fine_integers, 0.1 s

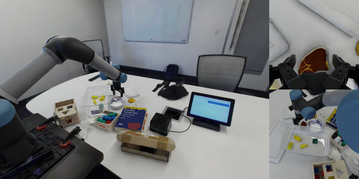R 781 76 34, -1 1 -100, -2 -100 -1, 80. Camera -59 -619 656, 76 46 -47, 50 -86 -3
78085,7568,3383,-31359,256,129,8042

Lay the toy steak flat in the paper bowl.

78096,7565,3090,-31360,289,105,8078
